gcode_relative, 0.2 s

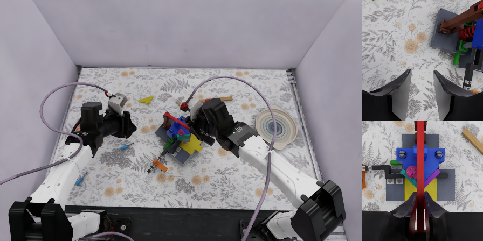R 334 -18 185, 46 60 -65, 80 -60 1, 10. L 357 220 149, 64 -45 -62, -39 -89 24, 34. Camera -5 10 909, 46 2 -89, 2 -100 0

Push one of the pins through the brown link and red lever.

T1 G91 G1 X0.0 Y0.0 Z0.0 A0.0 B0.0 C0.0 S0.0
T2 G91 G1 X-4.1 Y9.3 Z-15.1 A6.0 B2.6 C-4.2 S34.4
